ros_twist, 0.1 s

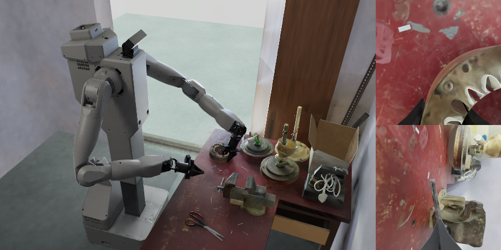R 535 -123 75, 92 27 -28, 26 8 96, 0. L 630 96 20, -27 -30 -91, -85 53 8, 34. Base. Camera 877 -1489 1365, -25 79 -56, 95 30 0

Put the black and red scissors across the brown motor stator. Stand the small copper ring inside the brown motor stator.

right_twist: {linear: {x: 0.039, y: -0.042, z: 0.044}, angular: {x: 0.26, y: -0.06, z: -0.15}}
right_gripper: {position: 0.040}
left_twist: {linear: {x: 0.014, y: -0.009, z: 0.050}, angular: {x: -0.04, y: -0.01, z: -0.01}}
left_gripper: {position: 0.049}
cmd_vel: {linear: {x: 0.000, y: 0.000}, angular: {z: 0.00}}
